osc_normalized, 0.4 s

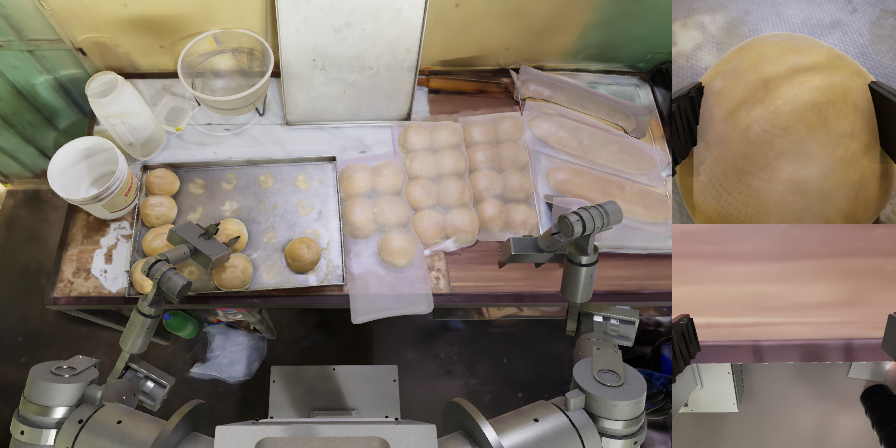R 419 -532 121, 2 -1 -100, 0 -100 1, 96. L 548 325 44, 58 -41 -70, -58 -82 1, 72. Camera 48 -18 1317, 38 0 -92, 0 -100 0

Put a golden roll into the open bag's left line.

[0.000, 0.000, 0.000, 0.000, 0.000, 0.000, -1.00, -0.003, 0.002, 0.155, 0.014, 0.003, 0.012, -0.44]
